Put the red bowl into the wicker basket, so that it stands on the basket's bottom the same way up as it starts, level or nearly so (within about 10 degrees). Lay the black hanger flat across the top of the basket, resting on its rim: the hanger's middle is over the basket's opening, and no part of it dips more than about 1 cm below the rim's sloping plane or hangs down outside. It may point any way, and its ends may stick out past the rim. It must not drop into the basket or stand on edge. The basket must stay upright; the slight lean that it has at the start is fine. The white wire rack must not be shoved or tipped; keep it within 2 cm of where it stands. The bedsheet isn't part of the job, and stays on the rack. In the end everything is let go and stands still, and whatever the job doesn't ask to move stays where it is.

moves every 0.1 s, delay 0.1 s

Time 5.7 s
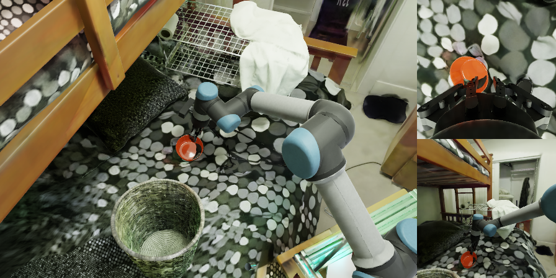C554 R487783460484599505545503589039

R501507503
R501507503
R501506502
R501505502
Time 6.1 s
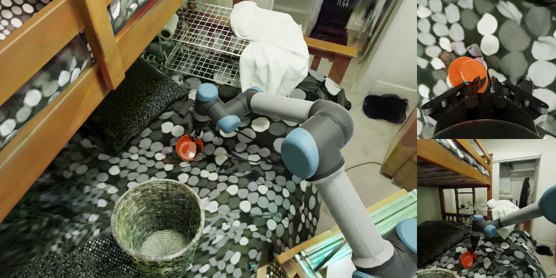C554 R486784460484599505545503589030

R501505502
R500504502
R500504502
R500504502
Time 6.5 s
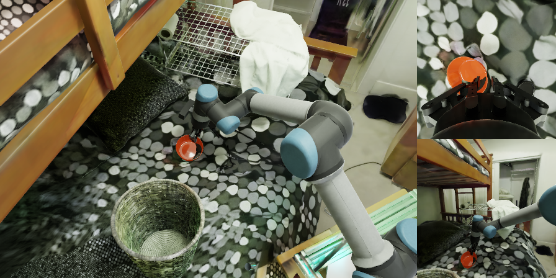C554 R486785460484599505545503589030

R500504502
R500504502
R500504502
R500504502
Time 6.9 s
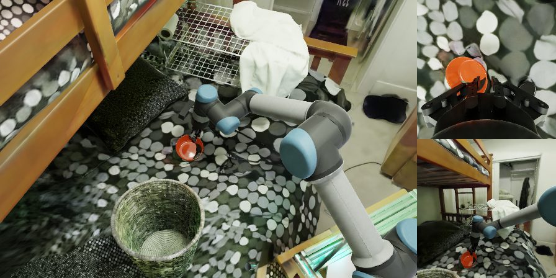C554 R486786460484599505545503589030

R500504502
R500503501
R500502501
R501501501500500500483
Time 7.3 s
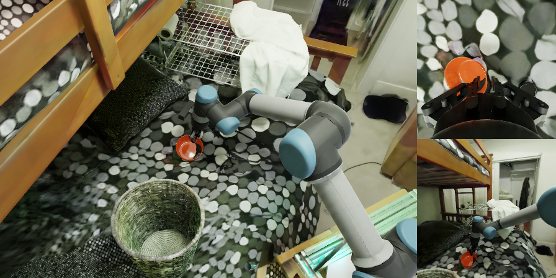C554 R486787461484599505545503589030

R501500501500500500483
R501500501500500500470
R501500501500500500470
R501500501500500500479
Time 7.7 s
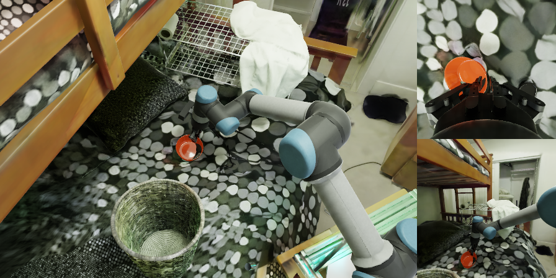C554 R486787461484599505545503589017

R501500501500500500487
R501500501500500500494
R501500501500501500495
R500500501500501500495
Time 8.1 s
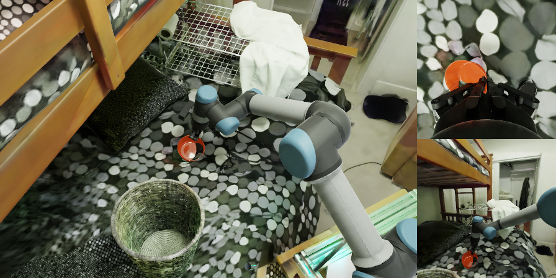C554 R486787461484599505545503589005

hold
R501479495500493500495
R501457490500485500495
R499444478501477499495
R497436467502472499495
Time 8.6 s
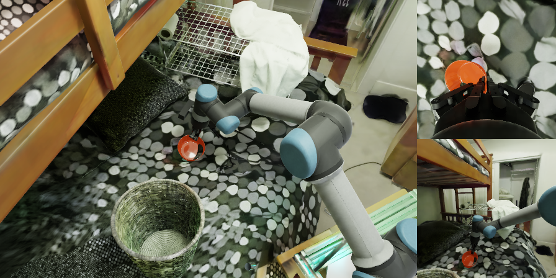C554 R486784460484599504541503591005

R494436457502469498495
R493438451502467498495
R492439447502466498495
R492440445502465498495
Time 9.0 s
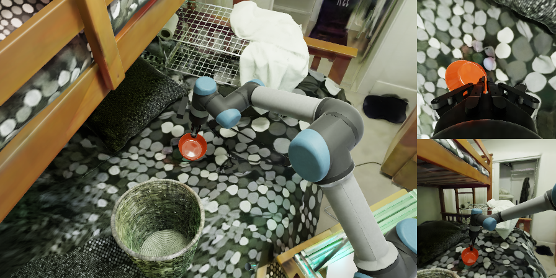C554 R485770452485599502517501599005

R491441444503465498495
R491441443503465498495
R491441443503465497495
R492441443503466497495
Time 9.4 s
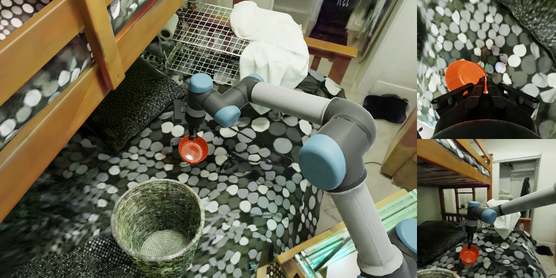C554 R483756439486599500488499599005

R492441444503466497495
R492440444503466498495
R492441445503465498495
R492441445503465498495
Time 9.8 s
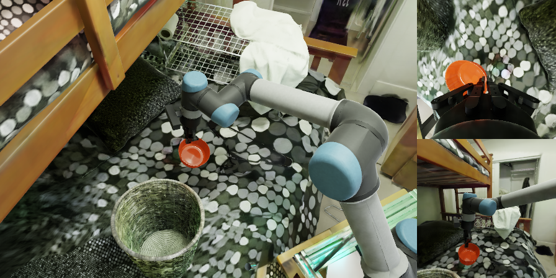C554 R481744426489599498460497592005

R492442445503465498495
R492443445502465498495
R492445445502465499495
R492447445502465499495
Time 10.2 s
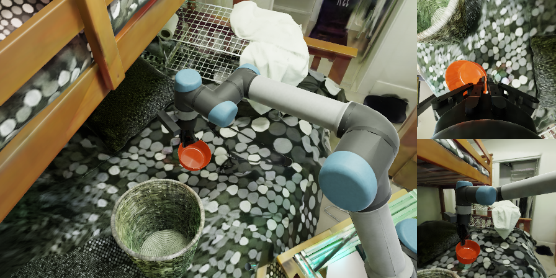C554 R478730412492600497433497574005

R492450446501465499495
R492452446501466500495
R492454446500466500495
R493456446500466500495
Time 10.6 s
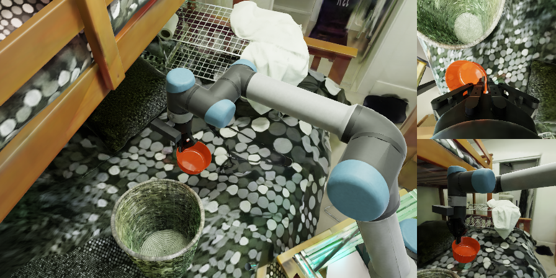C554 R476720401494600496416497555005

R493458446500465500495
R493460446499465500495
R493461446499465500495
R493461445499465500495
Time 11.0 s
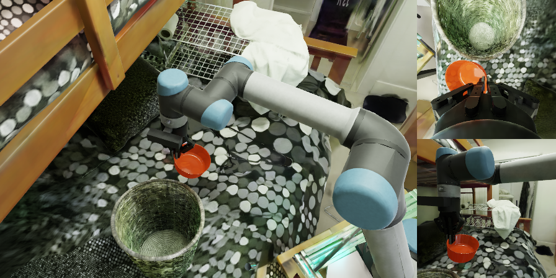C554 R474712388496600494404498529005

R493462445499465501495
R493462445498465501495
R493463446498465501495
R493464446498465500495
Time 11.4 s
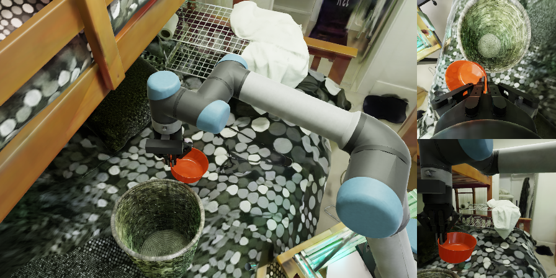C554 R472703376498600492400498500005

R493466446498465500495
R493467446498465500495
R493468446498465500495
R493468446498465500495
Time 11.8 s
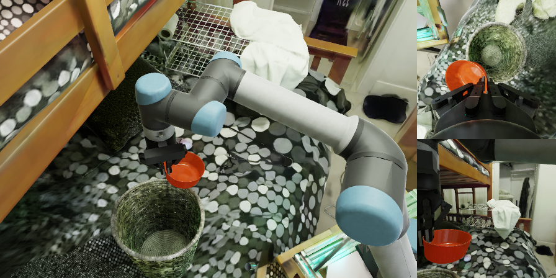C554 R470695364500600490404497471005

R495476458499474499495
R497483471499482499495
R499490482499490499495
R500495490500495500495
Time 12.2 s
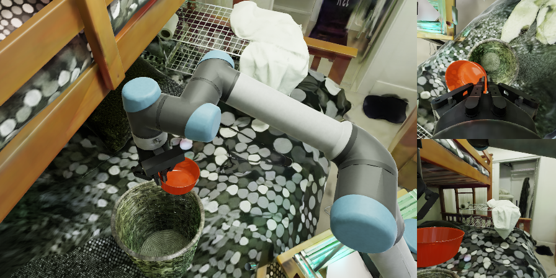C554 R469688354503599490413497450005

R500498494
R501499496
R501499498
hold
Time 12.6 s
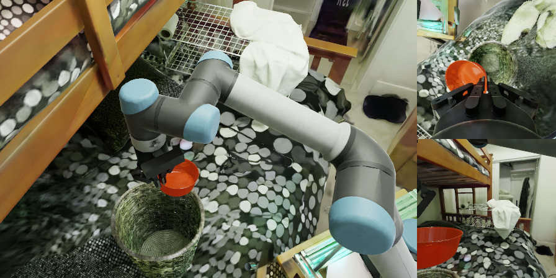C554 R469688352503599490415497447005

hold
hold
hold
hold
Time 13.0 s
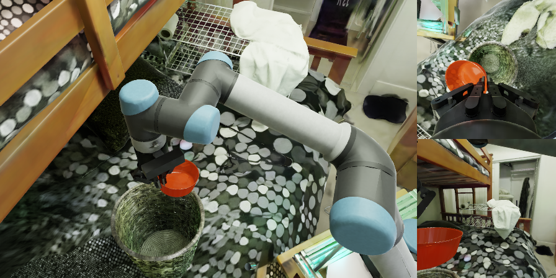C554 R469688352503599490415497447005

hold
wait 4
R496507500
R488526499
R477554496
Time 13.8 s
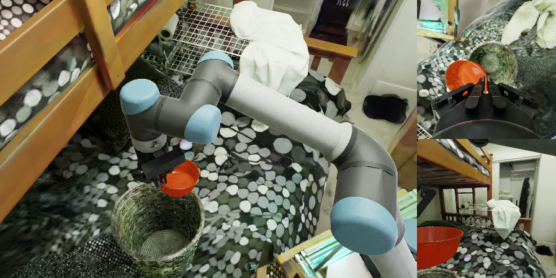C554 R469688352503599490415497447005

R466588491
R459621485
R467604486
R469622481
